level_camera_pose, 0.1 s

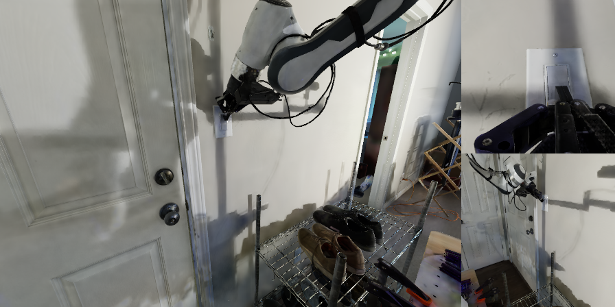R -18 25 624, -36 70 61, -87 -1 -50, 0. Camera 476, -1 26 96, 100 4 0
R496506406464570561413499450000

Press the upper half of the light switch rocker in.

R495506407464571561413499450000
